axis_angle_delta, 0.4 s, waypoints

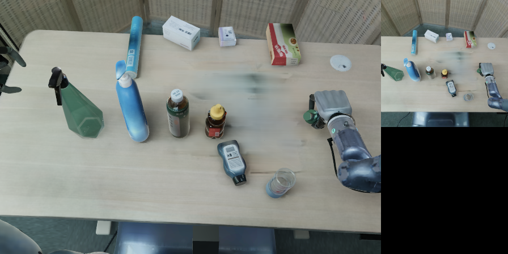R 473 -311 77, 8 41 -91, 99 10 13, 41, tips -42 89 115, -60 126 132, -60 81 85, -71 68 75, -75 71 47. L 430 472 258, 17 -68 -71, 99 10 14, 59, tips -10 83 127, 3 134 140, 8 93 80, 28 73 79, 50 83 86. Camera 13 23 848, 46 3 -89, 7 -100 0

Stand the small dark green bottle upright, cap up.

right position: -1.3 -1.1 -0.4; rotation: 0.82 0.08 -0.56 17.7; gripper: 0.0; thumb: 0.0 0.0 0.0
left position: 0.0 0.0 0.0; rotation: -0.99 -0.07 0.09 0.1; gripper: 6.4; thumb: 0.0 0.1 -0.1; index: 0.0 0.0 0.0; middle: 0.0 0.0 0.0
